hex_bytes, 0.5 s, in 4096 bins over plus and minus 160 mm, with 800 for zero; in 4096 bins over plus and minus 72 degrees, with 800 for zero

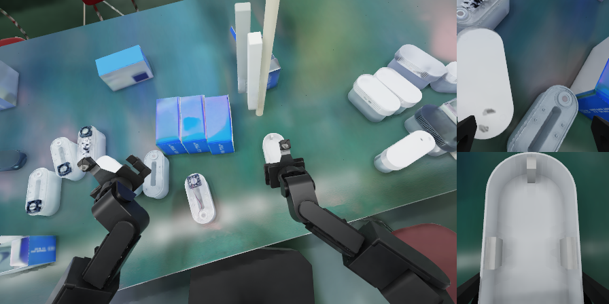R 119 704 204, -11 81 58, 99 2 16, 71. L -329 598 160, -31 72 62, 75 -22 63, 99. Camera 763, -6 94 34, 100 6 0

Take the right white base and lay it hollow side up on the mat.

7408379137D87FF7F1B208795FD8B291C891860000
